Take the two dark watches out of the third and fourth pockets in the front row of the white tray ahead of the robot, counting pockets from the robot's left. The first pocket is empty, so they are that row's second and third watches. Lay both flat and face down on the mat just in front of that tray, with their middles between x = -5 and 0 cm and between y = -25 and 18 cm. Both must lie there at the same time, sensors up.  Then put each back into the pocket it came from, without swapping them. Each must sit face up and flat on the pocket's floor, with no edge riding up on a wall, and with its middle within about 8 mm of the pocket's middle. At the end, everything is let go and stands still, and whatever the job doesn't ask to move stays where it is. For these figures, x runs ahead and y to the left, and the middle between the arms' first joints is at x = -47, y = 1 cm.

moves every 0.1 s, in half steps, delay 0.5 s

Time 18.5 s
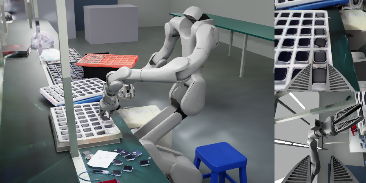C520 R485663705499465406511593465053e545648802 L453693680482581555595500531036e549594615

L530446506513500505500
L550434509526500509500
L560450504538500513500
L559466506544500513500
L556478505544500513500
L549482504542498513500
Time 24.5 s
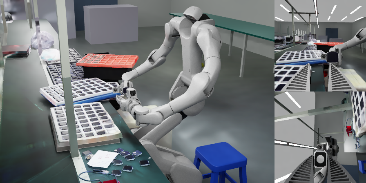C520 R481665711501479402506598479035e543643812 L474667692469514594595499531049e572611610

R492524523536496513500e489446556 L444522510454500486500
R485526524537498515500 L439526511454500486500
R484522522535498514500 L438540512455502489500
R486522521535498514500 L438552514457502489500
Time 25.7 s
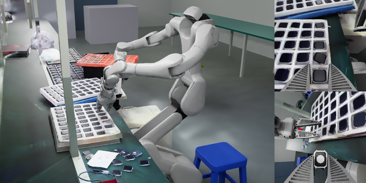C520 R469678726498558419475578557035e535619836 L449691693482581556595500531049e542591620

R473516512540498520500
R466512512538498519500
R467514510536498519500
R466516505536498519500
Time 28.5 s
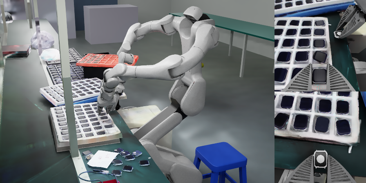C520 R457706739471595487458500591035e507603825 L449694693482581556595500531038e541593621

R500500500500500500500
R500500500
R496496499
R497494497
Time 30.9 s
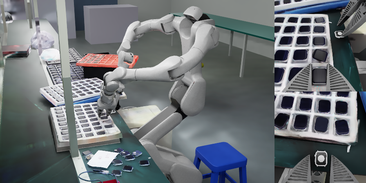C520 R458703740472595488457499590052e505599826 L449698694482581556595500531038e540594623

hold
hold
hold
hold
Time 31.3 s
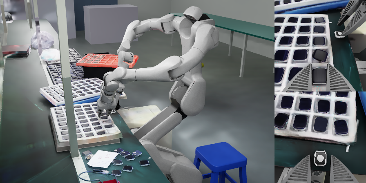C520 R457703740472595488458499591052e505598826 L449698694482581556595500531038e540594623

L501502498498500499495
L501502498498500499495
L500500500
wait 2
L501500498
L501498498
L499496497
L501490498
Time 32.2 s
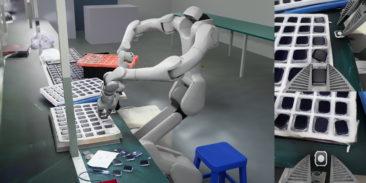C520 R457703739472595488458499591052e505598826 L449698694482581556595500531037e540594623

L500484500
L498474499
L499468497
L500476500
L500486500
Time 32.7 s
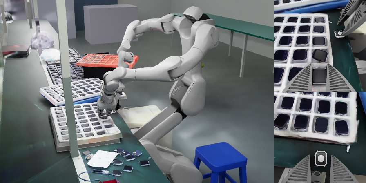C520 R458703739472595488458499591052e505598826 L449697694482581555595500531037e540594623

L501492503
L501492503
L501492503
L501492503
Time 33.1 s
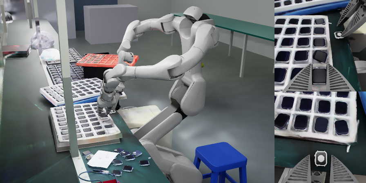C520 R458703739472595488458499591052e505598826 L449694693482582555595501531037e541593622

L500494500
hold
hold
hold
hold
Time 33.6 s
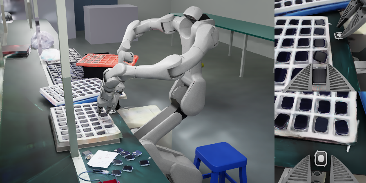C520 R458703739472595488458499591052e505598826 L449693694482582555595500531037e541592622

R503480499 L506482500
R503458499 L511464500
R507440492484502497500 L533446497515500505500
R512430485471502492500 L554436491528500510500
R514442490465502486500 L565454484538498511500
R512452491461502484500 L562466488542498513500
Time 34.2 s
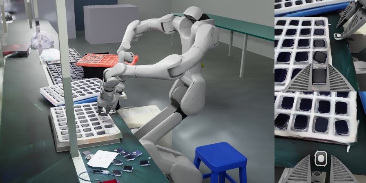C520 R458702739472595488457499591052e506597827 L449692694482581555595500531037e543592620

R512464496461504484500 L557478488542498513500
R508470496465502484500 L554482491542500513500
R502486505479502493500 L534498493523500506500
R501484503477504494500e523440512 L534498495525498507500
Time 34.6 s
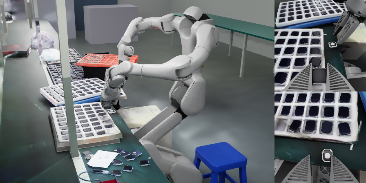C520 R462691735479593471458518589052e511593833 L457678694477569569595500531037e554592612

R484454484465506498500e527432514 L536478500536500513500e538548507
R473432474451506496500e531444515 L550482496542500513500
R476428472443506493500e531460513 L556484503547500512500
R477428475440506490500e526478511 L562476505552500514500
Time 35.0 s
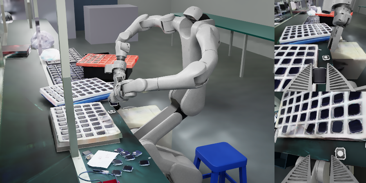C520 R468688734491587451463542583052e519588839 L466673692472547584595500531037e568599606

R476432477444506491500e511492506 L566470506555500517500
R486456487455506489500 L572466519552500516500
R504476489460502486500 L574462530548500515500
R516490491462502482500 L548476540527500507500
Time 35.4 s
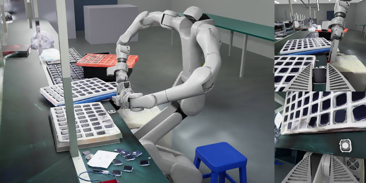C520 R472684730497573432470564570052e522583841 L474664692469514594595501532037e574610610

R518492490462502482500 L518496546508500501500
R524494487460502482500 L504498531
R527494484460500482500 L504504512
R531498483459500479500 L503506503e488494498
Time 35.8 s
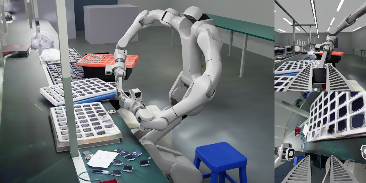C520 R471675726500549413477585548052e522582840 L486656694469480593595501532037e576620615

R533496480457500479500 L503506503e486492497
R539498473453500477500 L495498496
R541496468451500477500e562672473 L495498496
R550506465452500473500 L501504503
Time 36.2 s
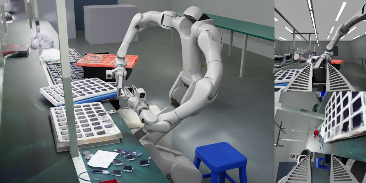C520 R474668721503516401489598515052e513589834 L488655700469476592595500531036e578624617

R556510467450502468500e679746444 L503504503
R550516471461504472500e662712438
R542524477471510473500e650672446 Le486492497
R525536500481514474500e629628464 Le486492497
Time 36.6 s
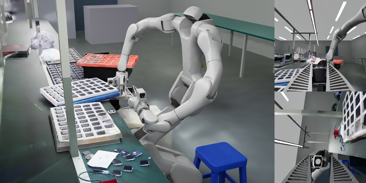C520 R477662714504486401498599485052e510603827 L487654699469476592595500532036e577623617

R517544517491514478500e603586479 L494494494
R518544521500508483500e568548492
R522534510503502491500 L503504503
R508512501 L503504503
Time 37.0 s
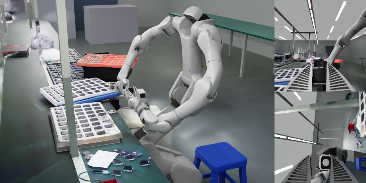C520 R483658703508468406504595468052e520624821 L489656700470477592595499531036e577623617

R500504500
hold
hold
hold
